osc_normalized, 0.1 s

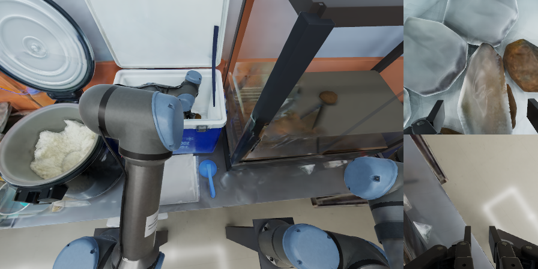R 140 -570 384, -17 -30 -94, -87 50 0, 22. L 629 72 91, -11 27 -96, 66 74 14, 87. Camera 71 -1 942, 47 -5 -88, -5 -100 3

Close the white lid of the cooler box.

[0.000, 0.000, 0.000, 0.000, 0.000, 0.000, 0.49, -0.017, -0.018, 0.262, -0.031, 0.014, -0.110, -0.99]
